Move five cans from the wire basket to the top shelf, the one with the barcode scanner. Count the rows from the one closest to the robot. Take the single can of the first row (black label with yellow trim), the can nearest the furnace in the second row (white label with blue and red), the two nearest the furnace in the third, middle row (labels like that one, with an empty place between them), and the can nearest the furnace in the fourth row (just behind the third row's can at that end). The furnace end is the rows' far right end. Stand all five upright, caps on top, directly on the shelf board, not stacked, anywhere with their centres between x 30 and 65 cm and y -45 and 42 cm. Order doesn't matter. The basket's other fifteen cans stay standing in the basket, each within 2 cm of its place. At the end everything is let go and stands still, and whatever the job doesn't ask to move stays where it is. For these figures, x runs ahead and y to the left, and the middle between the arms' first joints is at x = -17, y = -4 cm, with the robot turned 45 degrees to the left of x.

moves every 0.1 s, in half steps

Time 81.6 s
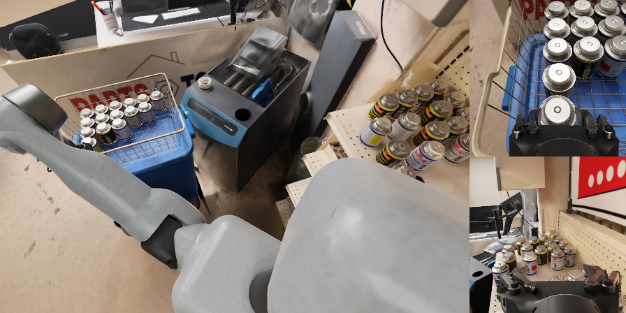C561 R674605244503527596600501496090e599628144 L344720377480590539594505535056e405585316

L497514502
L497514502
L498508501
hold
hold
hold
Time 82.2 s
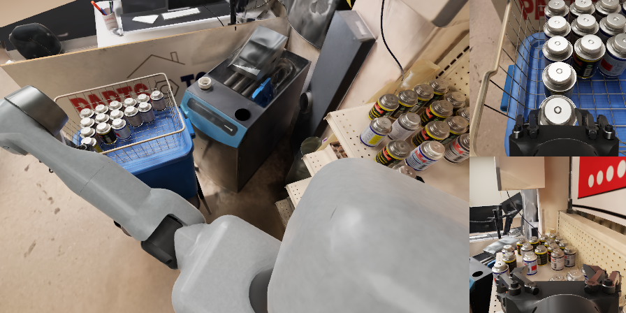C561 R674605244503527596600501496090e599628144 L343723378480590539594505535056e404587317

L500500500501500502473
L500500500502500499473
L502500499499500498481
L502500499500500500486
L500500500500500500486
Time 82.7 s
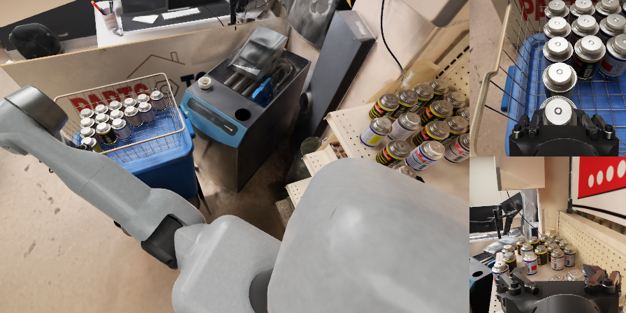C561 R674605244503527596600501496090e599628144 L343723378480590539594506535045e404587316

L500500500500500500486
L500472500
L502444499
L497406507
L496388512
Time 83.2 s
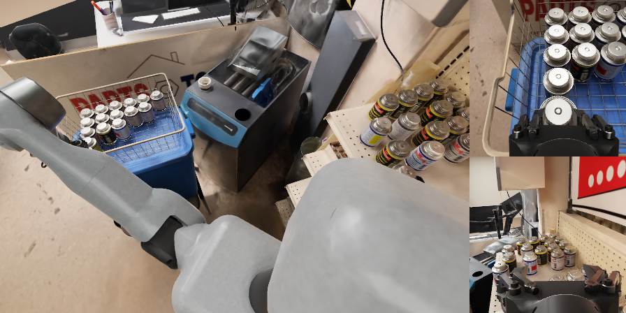C561 R674605244503527596600501496090e599628144 L344714377481590538594505535045e407581315

L495386515
L495388518
L501388523518500502490
L504382528537500505490
L505432511524500503490
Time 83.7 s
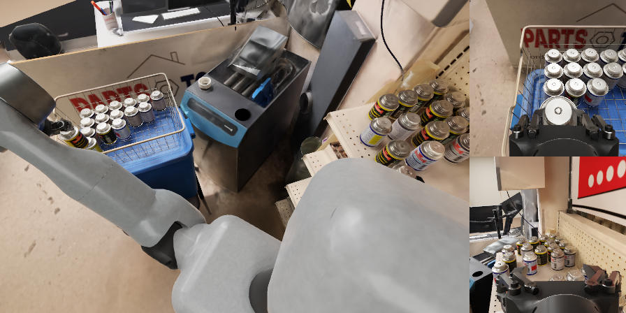C561 R674605244503527596600501496090e599628144 L345684382479584550593502536045e415566306

L503482501506500501490
hold
L498494504e496500491
L498494504e496500491
L499492506
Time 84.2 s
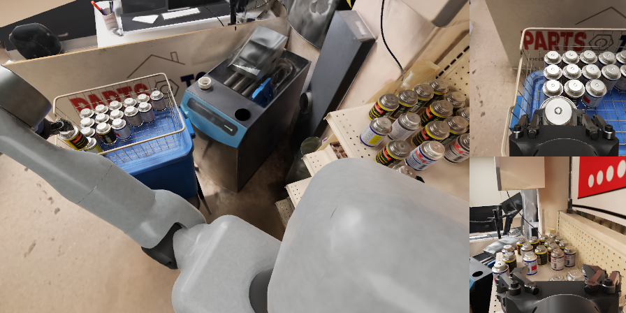C561 R674605244503527596600501496090e599628144 L345684381479584551593501536045e415565304

L498494504
L497494502
L497494502
L497496502
L498496501
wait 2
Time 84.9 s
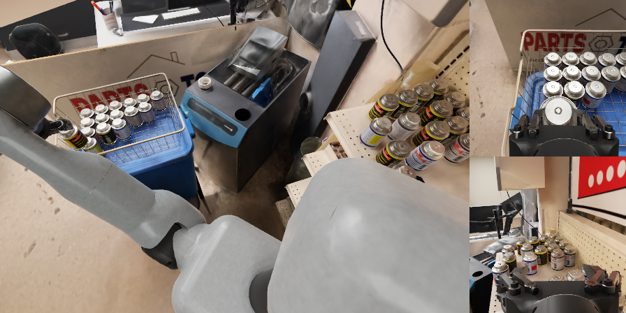C561 R674605244503527596600501496090e599628144 L345683382479583551593502536045e416565303

hold
hold
L503498505e500500500
L510488519501504502490e504498502
L525474541503510501490e511494505
L538458561504516502490e517490511
